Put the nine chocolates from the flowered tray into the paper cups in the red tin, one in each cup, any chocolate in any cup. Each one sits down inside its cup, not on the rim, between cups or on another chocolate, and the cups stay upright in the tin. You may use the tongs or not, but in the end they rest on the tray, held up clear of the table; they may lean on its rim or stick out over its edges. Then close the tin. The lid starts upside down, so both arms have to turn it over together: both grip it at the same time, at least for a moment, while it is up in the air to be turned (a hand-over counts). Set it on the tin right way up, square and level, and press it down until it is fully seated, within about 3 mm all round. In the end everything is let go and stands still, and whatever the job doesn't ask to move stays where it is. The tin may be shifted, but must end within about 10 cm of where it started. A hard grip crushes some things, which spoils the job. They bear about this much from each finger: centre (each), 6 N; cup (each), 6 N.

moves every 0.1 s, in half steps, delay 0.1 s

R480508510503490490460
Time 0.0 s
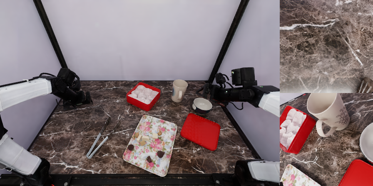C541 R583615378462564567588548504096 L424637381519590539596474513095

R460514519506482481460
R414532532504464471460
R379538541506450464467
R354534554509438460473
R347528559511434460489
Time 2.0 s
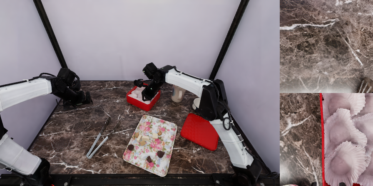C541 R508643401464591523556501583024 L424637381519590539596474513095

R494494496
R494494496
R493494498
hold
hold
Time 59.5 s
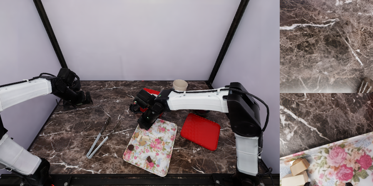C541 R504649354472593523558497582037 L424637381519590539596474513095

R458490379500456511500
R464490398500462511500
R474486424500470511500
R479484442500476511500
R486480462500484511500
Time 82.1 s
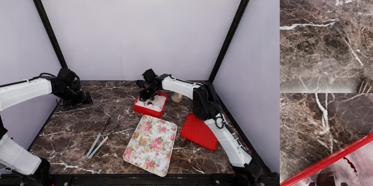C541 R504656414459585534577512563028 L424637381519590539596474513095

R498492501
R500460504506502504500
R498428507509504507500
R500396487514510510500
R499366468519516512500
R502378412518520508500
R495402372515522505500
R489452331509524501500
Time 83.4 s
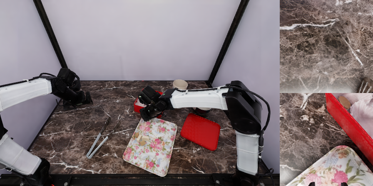C541 R509649365473587542588504548028 L424637381519590539596474513095

R505492351508526499500
R509498362508524497500
R516502387507520495500
R520502405506518493500
R521498435506514493500
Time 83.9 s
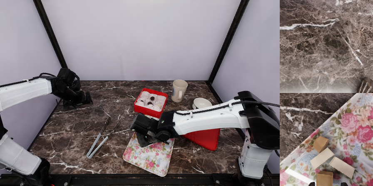C541 R506650338476586545590503543028 L424637381519590539596474513095

R519492454504510494500
R521492477504508494500
R523492492504506492500
R522490496505504492500
R520490497505502492500
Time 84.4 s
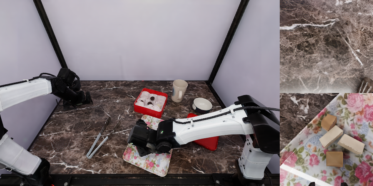C541 R506651331478586546592503539028 L424637381519590539596474513095

R518490498506502493500
R518490496504502494500
R514490497504500494500
R512492498
R506494500
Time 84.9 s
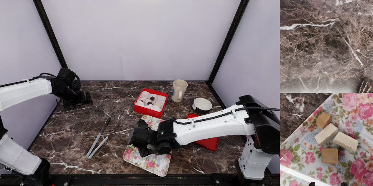C541 R508650331480585548592500538028 L424637381519590539596474513095

hold
hold
hold
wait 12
R495506504499500503507
R494510507499498503507
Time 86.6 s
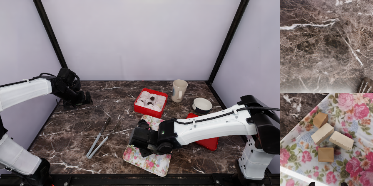C541 R509650331481585549592499538029 L424637381519590539596474513095

R493516509499498503505
R495522510
R497528510499496498500
R502536510499496496500
R504542511498494494500
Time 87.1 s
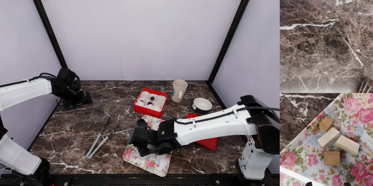C541 R506649331478584549592502539034 L424637381519590539596474513095

R505544513498496494500
R503546514495496493500
R502548512495498493500
R502548512495498493500
R502548510495498493500
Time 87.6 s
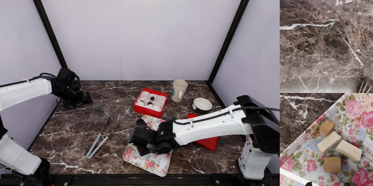C541 R506652333477583550592501540034 L424637381519590539596474513095

R503548509493498494500
R503548509493498494500
R504548511494498496500
R506550511494498496500
R506550511493498494500
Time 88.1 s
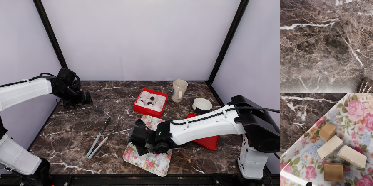C541 R505655335477583550591501540034 L424637381519590539596474513095

R503550509495498493500
R502548510495498493500
R503544508494498496500
R505536507494498496500
R506530504494498496500
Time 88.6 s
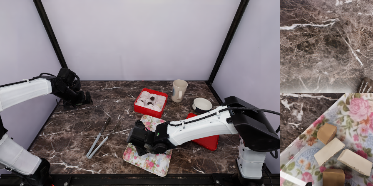C541 R504658336477584550591501540034 L424637381519590539596474513095

R507530502494498496500
R509532501494498496500
R509530501494498496500
R511530500495498493500
R500500500500500500500
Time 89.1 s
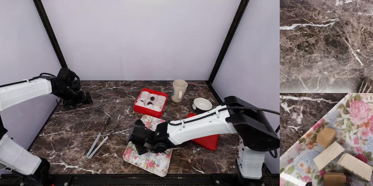C541 R504658338477583550591501540034 L424637381519590539596474513095

R500500500
hold
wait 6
R518480485499506496500
R538462471497510492500
R538446458495518493500
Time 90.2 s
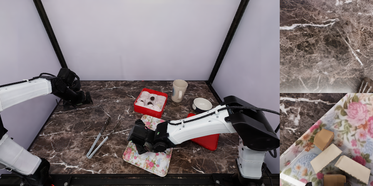C541 R505659338478584550592500540034 L424637381519590539596474513095

R534430447497522497500
R509430456499524503500
R492436473502526506500
R493446494504522505500
R504462505507518502500
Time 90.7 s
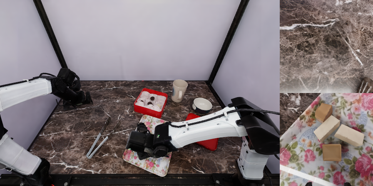C541 R506653329482587547594501533034 L424637381519590539596474513095

R512476508508512497500
R512480508509510495500
R508478510509508497500
R505478509509506497500
R503478509510504498500
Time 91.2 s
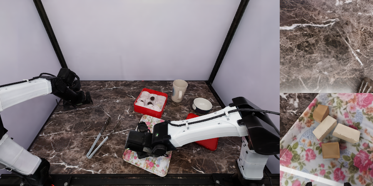C541 R507652329485587547596501528034 L424637381519590539596474513095

R503482508508502499500
R502488506
R501492504
R498494501
R497496499
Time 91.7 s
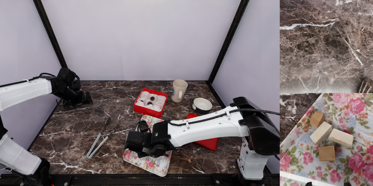C541 R508650330487585551596499526034 L424637381519590539596474513095

R497496499
R497496499
R497496499
R497496499
R497496499
R497496499
R497496499
R497496499
R497496499
R497498499
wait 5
R497506503498502501510
R496510508498504501510
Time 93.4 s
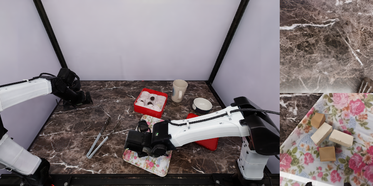C541 R507650330487585551596499526036 L424637381519590539596474513095

R495514510498504501507
R495518515
R495524517497506499500
R495528517497506499500
R496534518499506496500
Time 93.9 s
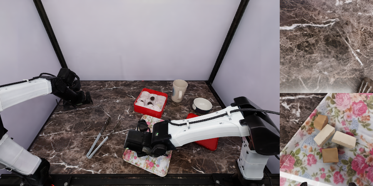C541 R506649330485585551596501526044 L424637381519590539596474513095

R496538518499506496500
R498542518498504494500
R499540520499504496500
R499540522499504496500
R501540519498504494500
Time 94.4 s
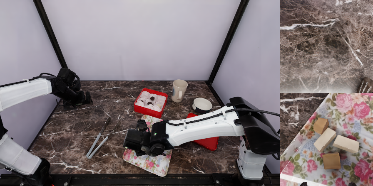C541 R505651332485584552597502525044 L424637381519590539596474513095

R504546518497502492500
R506548515497502492500
R506548517497500492500
R506550517497500491500
R510554515497500491500
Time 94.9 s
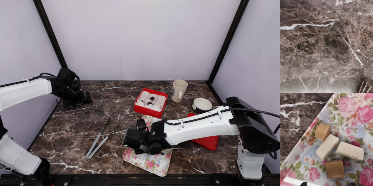C541 R504653335484584552597504523044 L424637381519590539596474513095

R511554513496500489500
R511552513496500489500
R513554512496500489500
R513556512496498489500
R514550510494498489500
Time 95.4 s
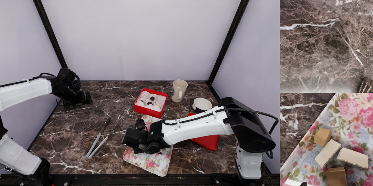C541 R503656337484584553597504523044 L424637381519590539596474513095

R515546507494498489500
R517544505494500489500
R518544502496500489500
R518544502496500489500
R520544501496500489500
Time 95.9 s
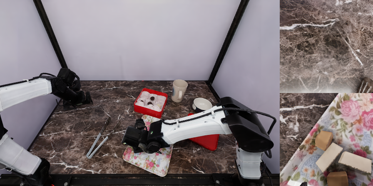C541 R502657337484584552597505523044 L424637381519590539596474513095

R518540502496500489500
R513524501497500492500
R503506501
hold
hold
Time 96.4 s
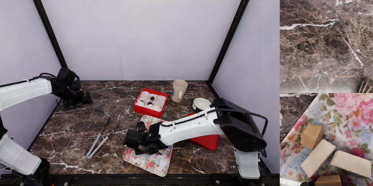C541 R505662338488585551597500523044 L424637381519590539596474513095

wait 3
R500498500500500500470
R500496500500500500470
R500498500500500500480
R500498500500500500491
R500498500500500500491
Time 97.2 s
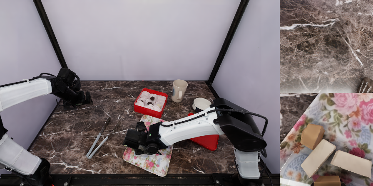C541 R505662338488585551597500523024 L424637381519590539596474513095

R500498500500500500491
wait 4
R511472496498498494490
R523446494497496486490
R500398513499488496490
R468352535503484509490
R467356583508478521490
R480384618510474520490
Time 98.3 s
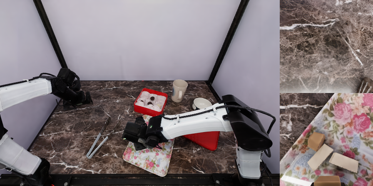C541 R504651340487586550596499528024 L424637381519590539596474513095

R508440648509472512490
R506470666509470512490
R494480669509466514490
R484484670511464517490
R476488671511462517490
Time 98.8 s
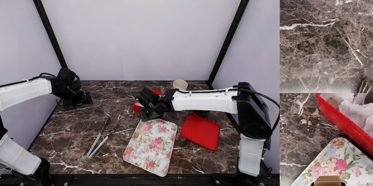C541 R510641371477583550593504536024 L424637381519590539596474513095

R476492671511462517490
R478490670511464517490
R480486671511466517490
R479484663513470517490
R483486651513474517490
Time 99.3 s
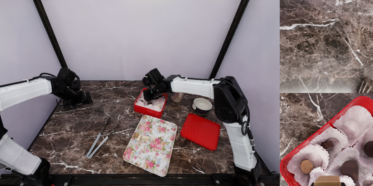C541 R511642406465579550587509548024 L424637381519590539596474513095

R484506617509478512490
R483522592505482509490
R480552550500486504490
R482574520494488502490
R485574493491490499490
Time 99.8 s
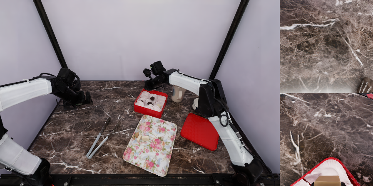C541 R512645429458575551584511554024 L424637381519590539596474513095

R486562490494492500490
R487540494499494503490
R487526499500496504490
R484514502502496506490
R481506505505496507490
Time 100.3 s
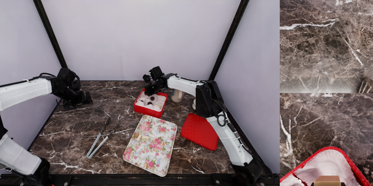C541 R513654427459579546583511555024 L424637381519590539596474513095

R481506505505496507490
R481506505505496507490
R484508502502496506490
R487510500
R492508496
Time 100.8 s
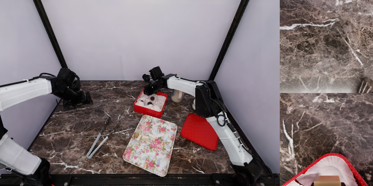C541 R511654429457576548582512556024 L424637381519590539596474513095

R494504496
R497498497
R497496499
R500496500
R503496501
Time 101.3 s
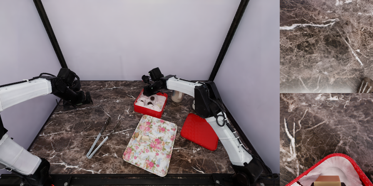C541 R510655428456576547582513556024 L424637381519590539596474513095

R503496501
R503496501
R503496501
R503496501
R503496501
R503496501
R503496501
R503496501
R503496501
R503496501
R503496501
R503496501500500500514
R502496499500500500506
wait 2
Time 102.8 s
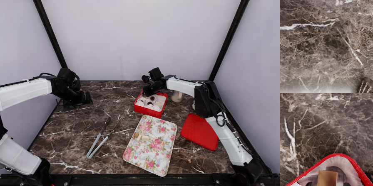C541 R510655428456576547581513557031 L424637381519590539596474513095

hold
hold
hold
R500472494499498498500
R502446489499496496500
R498416467502484495500
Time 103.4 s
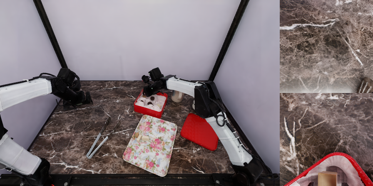C541 R511655427456577546581512557029 L424637381519590539596474513095

R494390449509476497500
R498406396507462491500
R498434349503452486500
R499468317499444481500
R496490312497442480500
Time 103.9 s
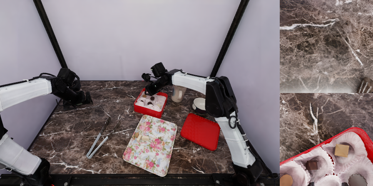C541 R513643412455580539572507569029 L424637381519590539596474513095

R500498315497442480500
R504498320498442482500
R507496318498442482500
R509494316498442482500
R503496328498444484500
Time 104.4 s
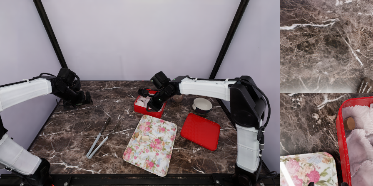C541 R514642376455587521544501590029 L424637381519590539596474513095

R500498338498448484500
R499514366500458487500
R503532386498466488500
R512548423496478489500
R513554455497488491500
